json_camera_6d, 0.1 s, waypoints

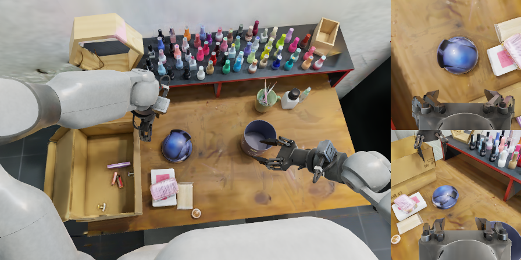R 202 63 849, -66 -11 74, 51 -79 34, 61. L -146 -4 933, 1 34 94, -26 91 -32, 89. Camera 1070, 0 -34 -94
{"right": {"position": [0.202, 0.063, 0.849], "rotation": [-0.550, -0.608, -0.573, 0.513, -0.787, 0.342], "gripper": 0.061}, "left": {"position": [-0.146, -0.004, 0.933], "rotation": [0.965, 0.243, -0.101, -0.263, 0.909, -0.323], "gripper": 0.089}}

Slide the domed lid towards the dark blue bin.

{"right": {"position": [0.202, 0.063, 0.850], "rotation": [-0.552, -0.610, -0.569, 0.514, -0.786, 0.344], "gripper": 0.062}, "left": {"position": [-0.147, -0.008, 0.935], "rotation": [0.955, 0.290, -0.070, -0.296, 0.899, -0.323], "gripper": 0.089}}
